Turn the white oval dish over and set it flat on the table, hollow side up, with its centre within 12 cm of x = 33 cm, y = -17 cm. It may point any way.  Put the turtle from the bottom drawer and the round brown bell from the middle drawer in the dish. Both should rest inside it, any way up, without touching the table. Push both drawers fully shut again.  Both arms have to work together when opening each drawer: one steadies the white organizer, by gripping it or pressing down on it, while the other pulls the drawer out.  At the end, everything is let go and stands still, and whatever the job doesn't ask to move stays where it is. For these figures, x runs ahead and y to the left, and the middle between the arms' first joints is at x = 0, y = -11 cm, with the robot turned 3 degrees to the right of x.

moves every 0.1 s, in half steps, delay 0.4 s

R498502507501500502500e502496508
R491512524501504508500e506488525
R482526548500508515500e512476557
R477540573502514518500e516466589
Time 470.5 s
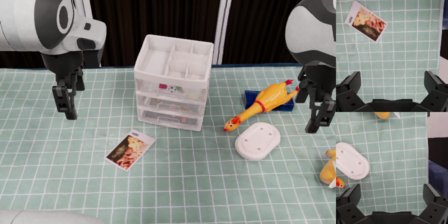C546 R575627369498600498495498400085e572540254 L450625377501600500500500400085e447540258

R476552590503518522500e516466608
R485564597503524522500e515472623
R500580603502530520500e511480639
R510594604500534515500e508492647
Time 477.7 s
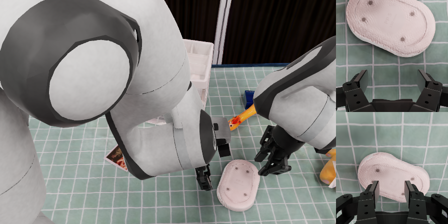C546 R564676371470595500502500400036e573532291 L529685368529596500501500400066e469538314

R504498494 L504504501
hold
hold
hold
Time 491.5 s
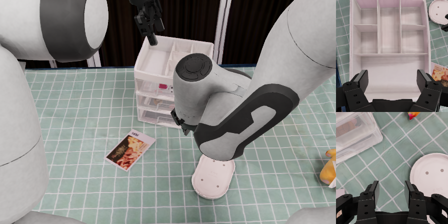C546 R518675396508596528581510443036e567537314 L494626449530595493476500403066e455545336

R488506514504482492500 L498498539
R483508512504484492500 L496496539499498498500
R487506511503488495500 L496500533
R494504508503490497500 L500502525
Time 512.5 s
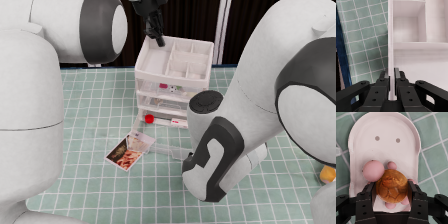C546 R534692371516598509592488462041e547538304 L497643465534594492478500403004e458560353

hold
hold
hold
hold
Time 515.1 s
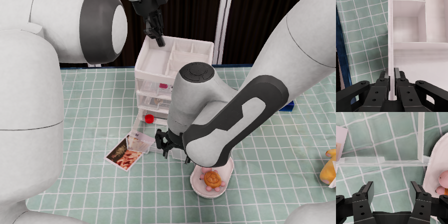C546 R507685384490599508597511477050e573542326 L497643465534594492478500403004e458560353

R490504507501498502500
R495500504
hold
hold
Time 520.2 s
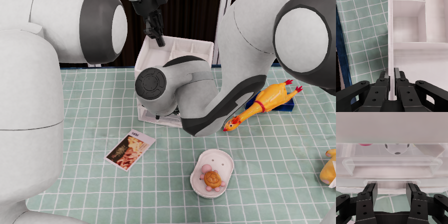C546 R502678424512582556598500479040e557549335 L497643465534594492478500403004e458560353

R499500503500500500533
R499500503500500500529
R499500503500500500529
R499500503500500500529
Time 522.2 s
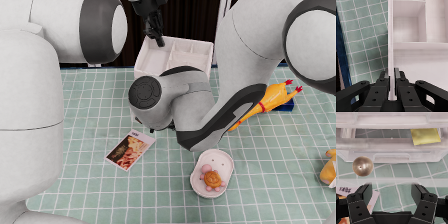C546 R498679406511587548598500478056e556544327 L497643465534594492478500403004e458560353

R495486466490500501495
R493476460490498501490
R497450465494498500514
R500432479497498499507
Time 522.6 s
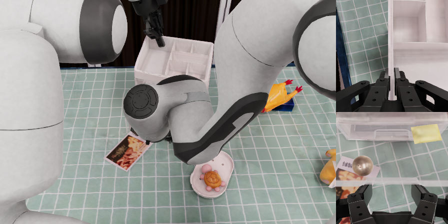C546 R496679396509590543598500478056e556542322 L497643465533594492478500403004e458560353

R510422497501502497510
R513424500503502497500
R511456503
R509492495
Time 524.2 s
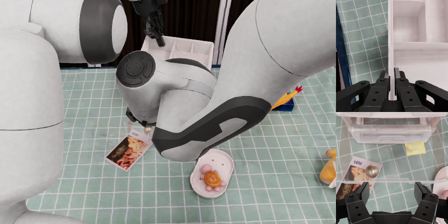C546 R495660392510591541598499479062e559535304 L497643465534594492478500403004e458560353

R493498511487498506484
R485496524476498512484
R479498534469498514488
R480504530470498512500
R479516519472498511500
R483520520478498509500
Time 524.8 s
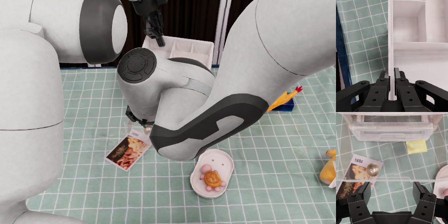C546 R494659394505594534598502479049e559536306 L497643465534594492478500403004e458560353

R487522517482498508500
R489516512485498507500
R490510509489498504500
R492510507490500503500
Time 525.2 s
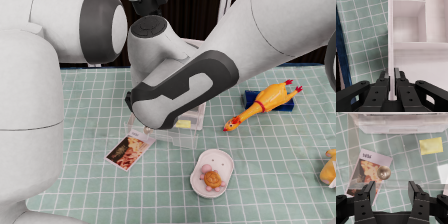C546 R491662399498599516598506479046e559538315 L497643465534594492478500403004e458560353

R491512505493500504500
R494510506493498504500
R496508506492498502500
R492510507490500503500
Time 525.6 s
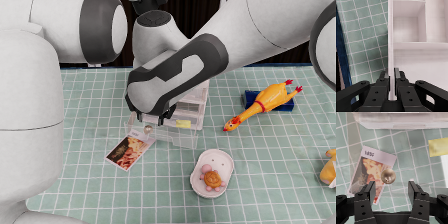C546 R489665401494600507597507479046e559541322 L497643465534594492478500403004e458560353

R496506506
hold
R499496496
R499496496
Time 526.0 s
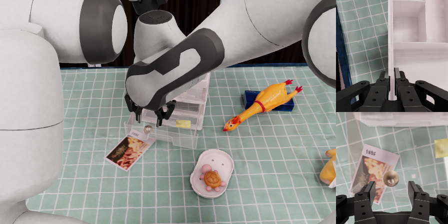C546 R488668403492600502597508478046e559543326 L497643465534594492478500403004e458560353

hold
hold
hold
hold
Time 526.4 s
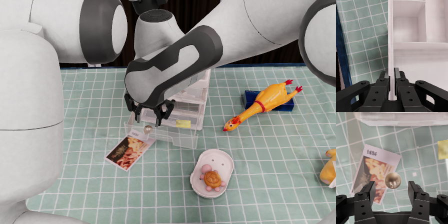C546 R488668403492600501597508478046e559544327 L497643465534594492478500403004e458560353

R500512500
R498526501
R496536501
R495538504
R497528503
R497522503
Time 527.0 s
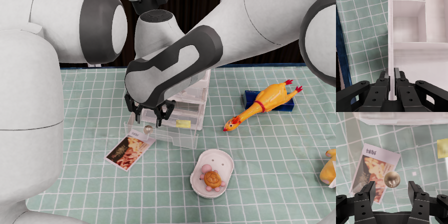C546 R488670402492600501597508479046e559544328 L497643465534594492478500403004e458560353

R497512503502500499460
R497506503502500499460
R499500503502500499460
R499500503500500500467
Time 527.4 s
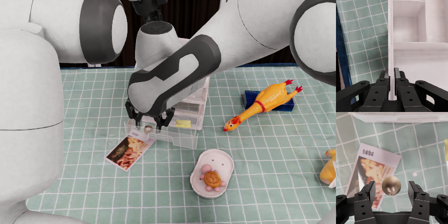C546 R487676403491600501597508479046e559546332 L497643465534594492478500403004e458560353

R499502503500500500474
R498502501500500500474
R498502501500500500474
hold
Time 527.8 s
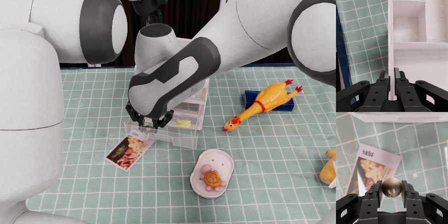C546 R487676403492600501597508479026e558547332 L497643465534594492478500403004e458560353

hold
hold
hold
R502486499
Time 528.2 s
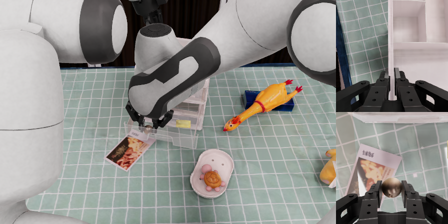C546 R487676403492600501597508479026e559546331 L497643465534594492478500403004e458560353

R502472499
R504436499
R505410496
R516396491
R523400486
R546442479
R562482471
R566508470
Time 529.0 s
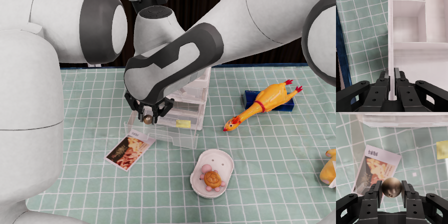C546 R488660403492600502597508479026e560542323 L497643465534594492478500403004e458560353

R541500483
R529492486
R529496484
R537500484
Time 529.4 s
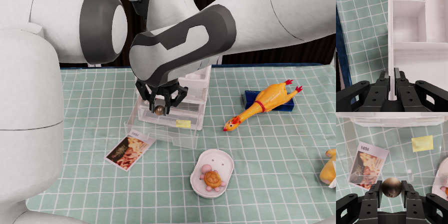C546 R499654399492600501597508479026e562536311 L497643465534594492478500403004e458560353

R528498489
R518496490
R517498493
R517498493
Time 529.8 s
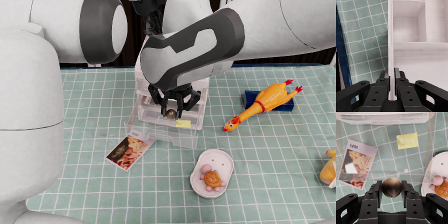C546 R506653396492600501597508479026e562535305 L497643465534594492478500403004e458560353

R517498493
R515498493
R515498493
R509498495
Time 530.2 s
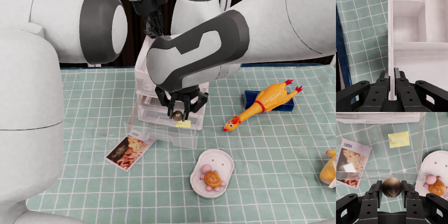C546 R509653395492600501597508479026e562534302 L497643465534594492478500403004e458560353

R505498496
hold
hold
R529502493500516500490
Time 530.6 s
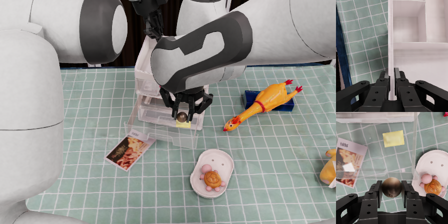C546 R511653394492600501597508479026e562534300 L497643465534594492478500403004e458560353

R557506488499534498490
R575508484499538496490
R566508483499538496490
R562508484499538496490
R567510485499538496490
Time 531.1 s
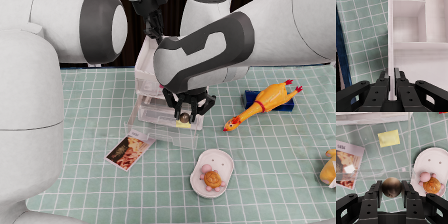C546 R517654393492600501594508466026e562534297 L497643465534594492478500403004e458560353

R561518487499538496490
R557526488499538496490
R541546489499534496490
R531558492499530496490
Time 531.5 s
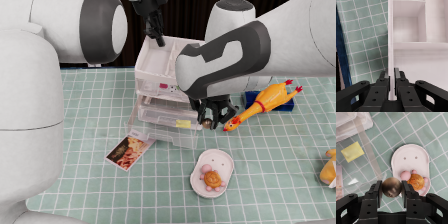C546 R531656390496600501581504441026e563533292 L497643465534594492478500403004e458560353

R516554497499522498490
R509546501499514498490
R503536501499512498490
R498536501499510498490
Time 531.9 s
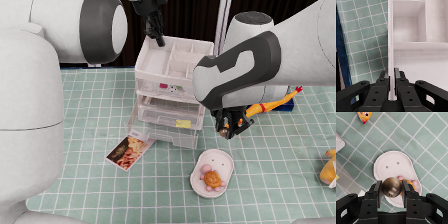C546 R540664387498600500562502422026e563533293 L497643465534594492478500403004e458560353

R501530502502506499490
R503522501502506499490
R502516499
R500514500499504498490
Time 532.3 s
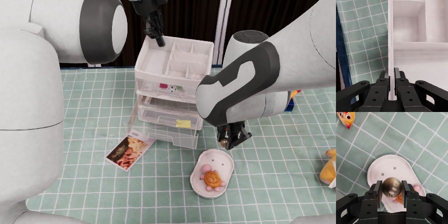C546 R541673387499600500555500416026e565534301 L497643465534594492478500403004e458560353

R501514502
R501514502499504498490
R501514502
R501510502500502500490
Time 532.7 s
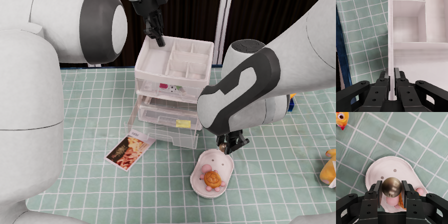C546 R541677387499600500552501414026e566535306 L497643465534594492478500403004e458560353

R501504502
hold
hold
hold
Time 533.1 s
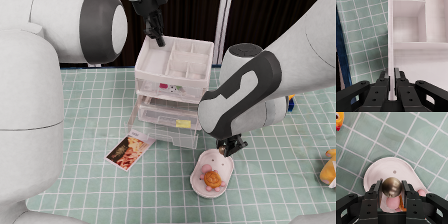C546 R541680387500600500550500414026e567535309 L497643465534594492478500403004e458560353

hold
R501518502
R501536502
R501552502
R501550502
R501536502
R496530501
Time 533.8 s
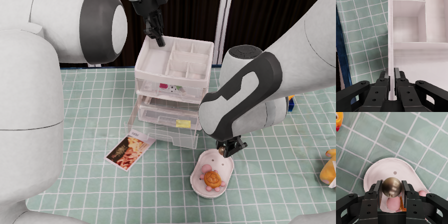C546 R541683387500600500550500413026e568537313 L497643465534594492478500403004e458560353

R499518503500502500516
R499508503500502500516
R501498502502500499516
R500500500500500500509
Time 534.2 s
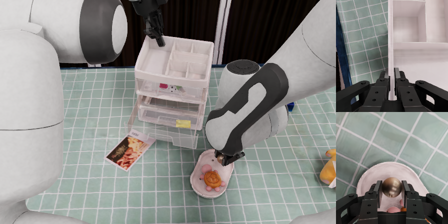C546 R541691387500600500550500413026e571540322 L497643465534594492478500403004e458560353

hold
hold
hold
hold
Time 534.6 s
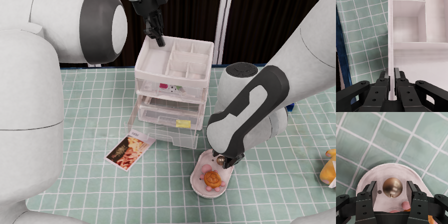C546 R541692387500600500550500413042e571540323 L497643465534594492478500403004e458560353

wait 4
R501470497500498500500
R502440493
R491426473504484501500
R476438453505468503500
R468460445506464504500
R471462455506466504500
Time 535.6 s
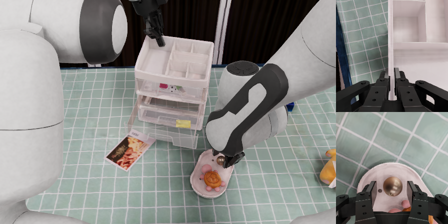C546 R541687388499600500550500413042e569539317 L497643465534594492478500403004e458560353

R463466470505466503508
R455472477505464503508
R444482501506466504505
R438488516504468505500
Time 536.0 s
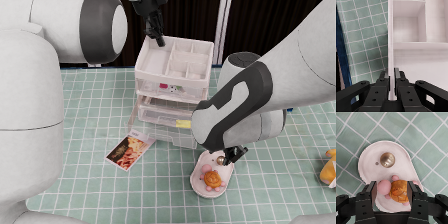C546 R535676378497600504570505429042e563534299 L497643465534594492478500403004e458560353

R456494519503480503500
R456498520503480501500
R454498519504476501500
R444498522503478503500
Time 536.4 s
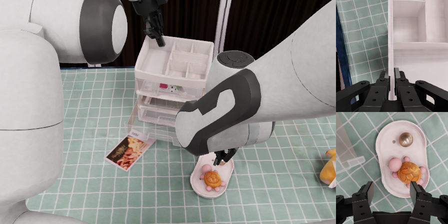C546 R524672377493600506586510450050e561533293 L497643465534594492478500403004e458560353

R473500515503488501500
R483500512502492499500
R478498511502490499500
R470498512503488501500
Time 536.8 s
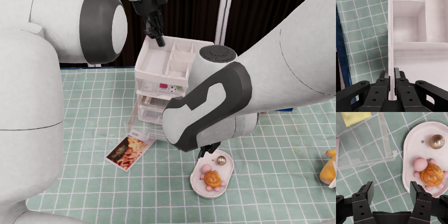C546 R513671381490599507593512464050e561534299 L497643465534594492478500403004e458560353

R480500511503490501500
R487500506502494499500
R485498507500494500500
R483498507500494500500
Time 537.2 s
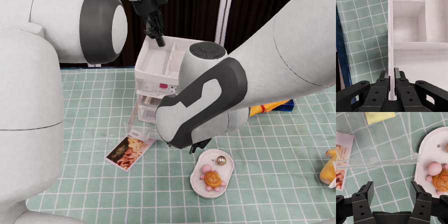C546 R509671383489599507595513472050e561535303 L497643465534594492478500403004e458560353

R485498507500494500500
R489500504502494499500
R492500502
hold
